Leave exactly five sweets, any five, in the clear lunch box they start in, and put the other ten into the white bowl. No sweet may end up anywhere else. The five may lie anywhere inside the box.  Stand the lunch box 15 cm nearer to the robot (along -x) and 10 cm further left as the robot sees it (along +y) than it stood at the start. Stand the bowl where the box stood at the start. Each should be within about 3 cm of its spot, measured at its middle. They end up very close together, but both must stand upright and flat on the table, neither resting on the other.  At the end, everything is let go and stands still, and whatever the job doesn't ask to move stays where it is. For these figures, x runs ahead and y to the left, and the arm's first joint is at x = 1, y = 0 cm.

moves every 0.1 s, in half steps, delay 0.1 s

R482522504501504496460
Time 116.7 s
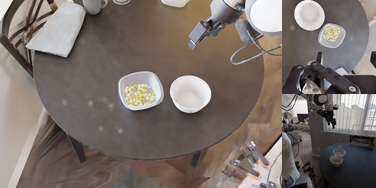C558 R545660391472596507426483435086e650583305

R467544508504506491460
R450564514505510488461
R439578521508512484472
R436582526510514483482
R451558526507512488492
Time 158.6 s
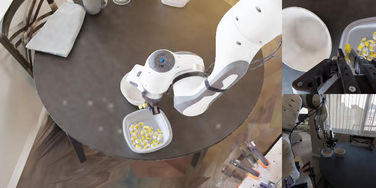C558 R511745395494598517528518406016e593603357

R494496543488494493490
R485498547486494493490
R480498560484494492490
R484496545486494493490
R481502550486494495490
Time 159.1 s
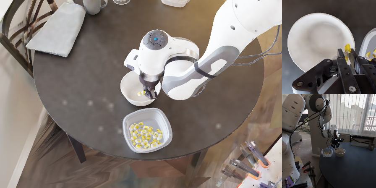C558 R508745408496599513528514405016e594607364

R477508551484494494490
R473512560482492494490
R476538545480492494490
R481558525478494495490
R484570504479494497490
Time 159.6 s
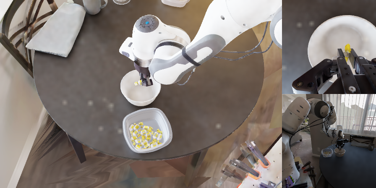C558 R506751421499600508528508404016e592616371

R486558491481494496490
R488546486485494497490
R490530486489494498490
R492520483491494498490
R494512483492492500490
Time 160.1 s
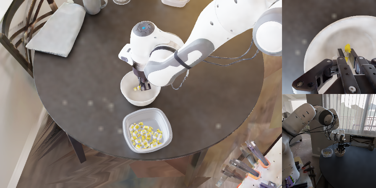C558 R505763422500600503528503404016e589627377

R494508485494492499490
R494506485494492499490
R492504485496492499490
R493504487496492501490
R493504487496492501490
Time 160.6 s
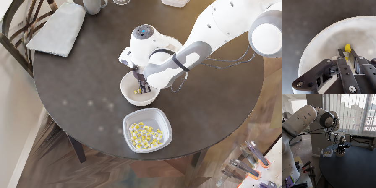C558 R505768421501600501528501404016e588630378

R493500489498492500490
R494496491498492500490
R493496489498492500490
R493496489498492500490
R493496489498492500490
R495496489498492500490
R495496489496494501490
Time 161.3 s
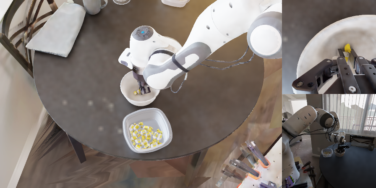C558 R505768421501600501530501405016e588630378

R496496491
R498496492
R501496494
R501496494
R501496496
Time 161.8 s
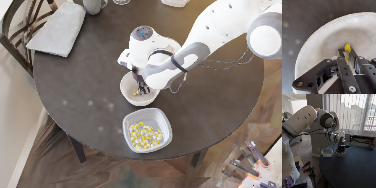C558 R504768420500600500531500405016e587630377

R501496498
R501496498
R502496500
R502496500
R502496500
R502496500
R502496500
R502496500
R502496500
R502496500
R502496500
R502496500
R502496500
R502496500
R502496500
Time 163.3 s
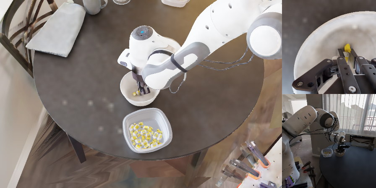C558 R504768420500600500531500405016e587630377

R502498500500500500514
R502500500500500500511
R502500500500500500511
hold
hold
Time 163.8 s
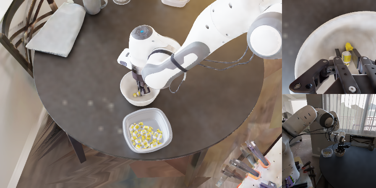C558 R504767420500600500531500405026e588630377

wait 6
R501476498500502500500
R502450500
R501410498500512500500
R503378495500518500500
R506374464501526498500
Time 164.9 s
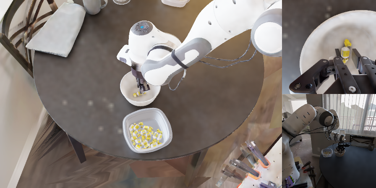C558 R503756420499600499527499404026e590623374

R506382431501532498500
R508418405501532498500
R510448395501528498500
R509470399501526498500
R506478404502524500500
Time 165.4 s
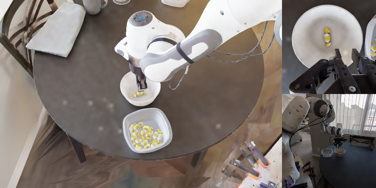C558 R503742405501600499514498401026e593611366

R501480409504524501500
R496478415505524503500
R494476413505524503500
R492476414503524505500
R491476418503524505500
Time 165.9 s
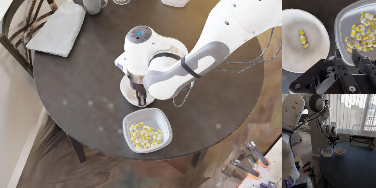C558 R504739387503600498503498400026e593604358

R492480442503520505500
R493482452503518505500
R491484461503516505500
R489486464503516505500
R488488466503514505500
